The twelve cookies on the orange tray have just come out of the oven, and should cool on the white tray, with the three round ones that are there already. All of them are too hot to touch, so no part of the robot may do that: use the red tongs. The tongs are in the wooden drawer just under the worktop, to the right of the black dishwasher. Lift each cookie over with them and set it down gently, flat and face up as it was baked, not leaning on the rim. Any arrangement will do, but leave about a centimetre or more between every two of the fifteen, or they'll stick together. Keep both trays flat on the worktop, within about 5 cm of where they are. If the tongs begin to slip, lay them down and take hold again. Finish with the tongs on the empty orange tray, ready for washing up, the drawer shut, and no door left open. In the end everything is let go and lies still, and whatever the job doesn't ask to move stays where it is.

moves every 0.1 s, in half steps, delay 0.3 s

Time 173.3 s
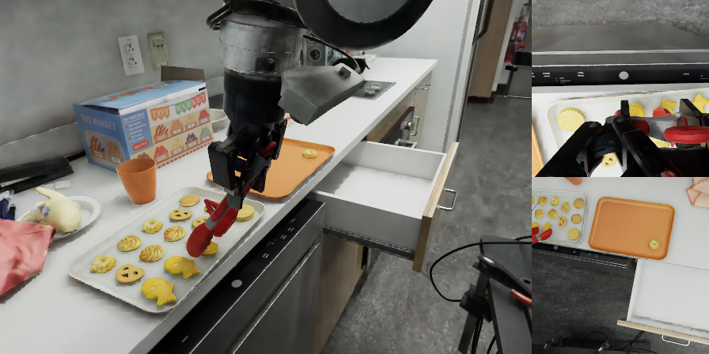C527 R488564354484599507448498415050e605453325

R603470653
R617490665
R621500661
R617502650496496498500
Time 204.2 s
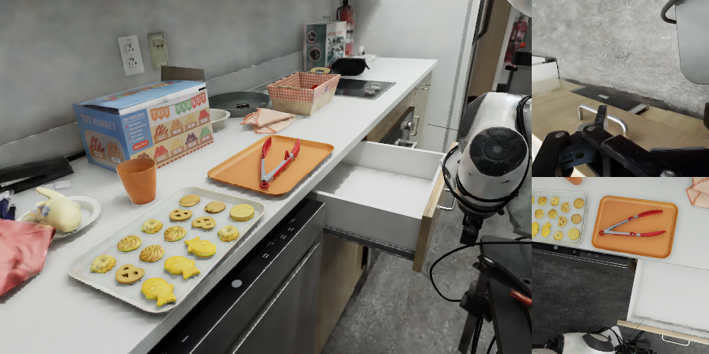C527 R609621415536574557459567438088e593464351

hold
hold
hold
R500496500
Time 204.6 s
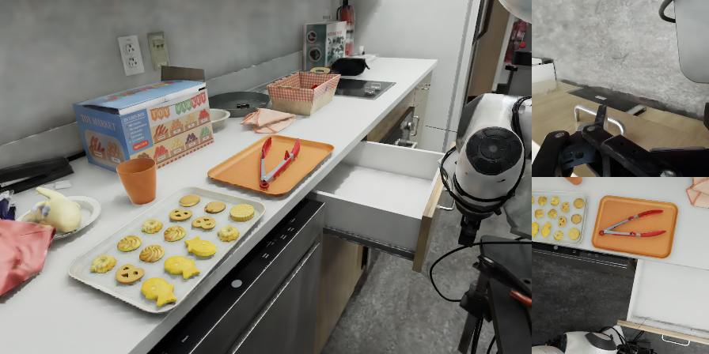C527 R609623416536575556459566437088e592465352

R500496500
R500496500
R500496500
R500496500
R500496500
R500496500
R500496500
R500496500
R500496500
R500496500
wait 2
R497498503
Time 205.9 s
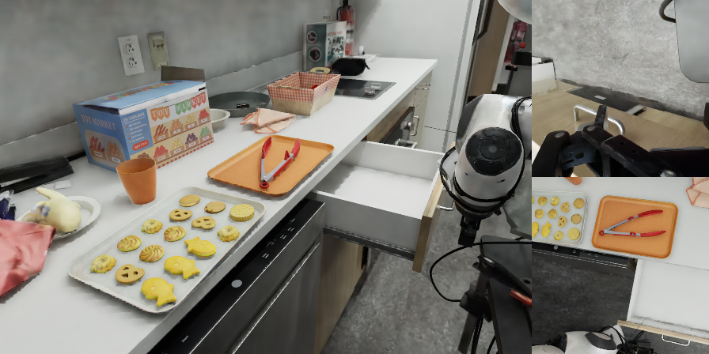C527 R609623416536575556460566437088e592465352

R489500506
R479500513
R470500518
R463502519
